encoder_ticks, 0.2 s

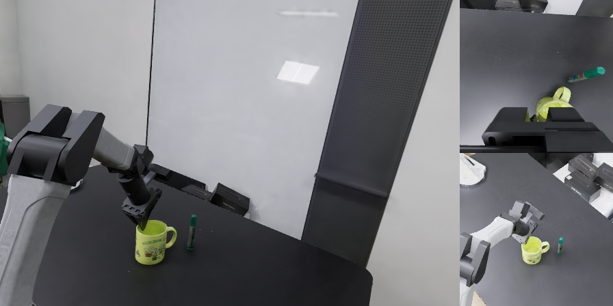R joints 22 120 88 -27 9 16, 452 162 83, 53 4 -85, 5 -100 -1, 5. Camera -99 -365 559, 86 43 -28, 48 -87 14
2294,3416,3051,1735,2154,2231,5

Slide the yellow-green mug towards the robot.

2348,3310,2951,1707,2259,2408,0
